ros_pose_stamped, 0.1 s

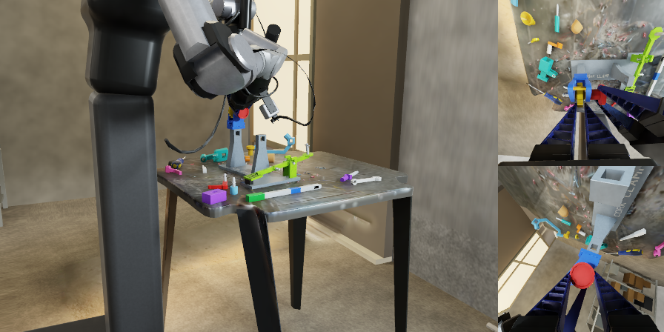R 311 92 187, 17 75 -64, -90 -15 -42, 41. L 295 131 211, 0 0 -100, 20 -98 0, 16. Camera -218 -1180 325, 39 90 -22, 92 -40 0
right_pose: {position: {x: 0.3113, y: 0.0920, z: 0.1869}, orientation: {x: -0.742, y: 0.521, z: 0.158, w: 0.392}}
right_gripper: {position: 0.0407}
left_pose: {position: {x: 0.2949, y: 0.1308, z: 0.2111}, orientation: {x: 0.995, y: 0.102, z: 0.000, w: 0.000}}
left_gripper: {position: 0.0159}

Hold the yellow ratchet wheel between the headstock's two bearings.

right_pose: {position: {x: 0.3113, y: 0.0920, z: 0.1869}, orientation: {x: -0.742, y: 0.521, z: 0.157, w: 0.392}}
right_gripper: {position: 0.0000}
left_pose: {position: {x: 0.2948, y: 0.1308, z: 0.2112}, orientation: {x: 0.995, y: 0.102, z: -0.001, w: 0.000}}
left_gripper: {position: 0.0147}
